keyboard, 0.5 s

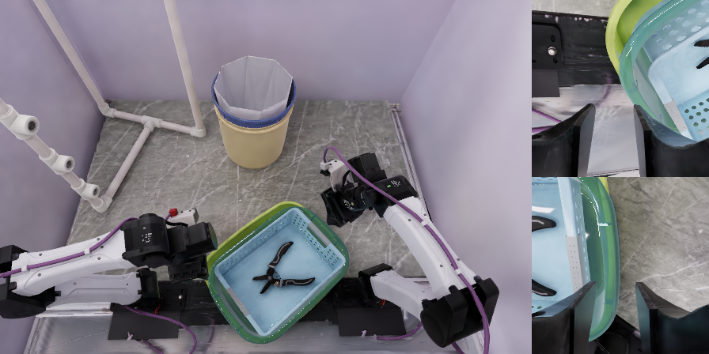R 215 808 356, -38 88 27, 77 15 62, 39. L -140 797 191, 15 97 16, 97 -18 16, 36. Camera 954, 3 86 51, 100 -3 0

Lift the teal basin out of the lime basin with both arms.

R> x1 L> a4 s1
